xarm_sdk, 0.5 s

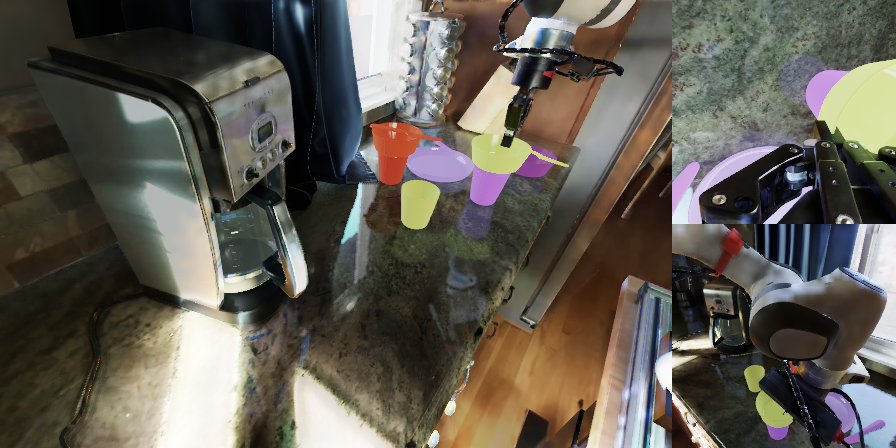R 436 -250 131, -2 24 -97, -4 97 24, 2. Camera 270 537 428, 52 -60 -61, -75 -66 1
arm.set_servo_cartesian([436.1, -250.0, 130.7, 165.9, -0.6, -177.4])
arm.set_gripper_position(24)

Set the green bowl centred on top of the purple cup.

arm.set_servo_cartesian([436.8, -246.9, 126.3, 165.8, -0.2, -177.3])
arm.set_gripper_position(28)
